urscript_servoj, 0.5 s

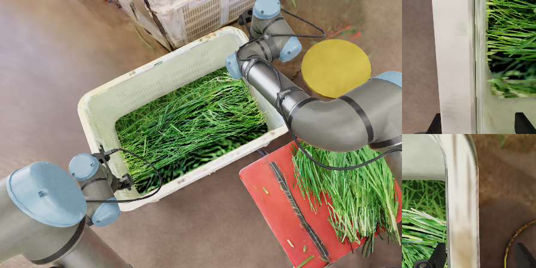R joints -68 -158 -51 -54 92 3, 850 -148 307, 12 7 -99, 33 -94 -2, 77. L joints -68 -120 -139 -14 93 3, 395 395 308, -4 3 -100, 33 -94 -4, 77. Camera 147 -21 1496, 33 9 -94, -10 -99 -13
servoj([-1.1834, -2.7643, -0.8916, -0.9467, 1.6053, 0.0461]) # right
rq_move(30) # right
servoj([-1.1799, -2.1025, -2.4195, -0.2359, 1.6311, 0.0538]) # left
rq_move(32) # left

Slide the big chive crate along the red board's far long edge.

servoj([-1.2018, -2.7656, -0.8817, -0.9551, 1.6071, 0.0274]) # right
servoj([-1.1980, -2.0920, -2.4143, -0.2524, 1.6300, 0.0356]) # left
rq_move(30) # left
